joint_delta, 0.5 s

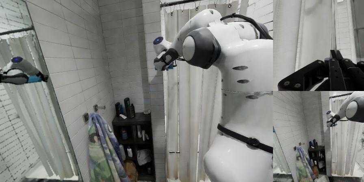R joints 5 6 -14 -95 -38 143 53, 742 -166 660, 61 -50 -61, 64 77 1, 1. Camera -165 320 757, 95 -19 -26, -23 -97 -11

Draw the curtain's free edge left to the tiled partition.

R499493500494500502497524
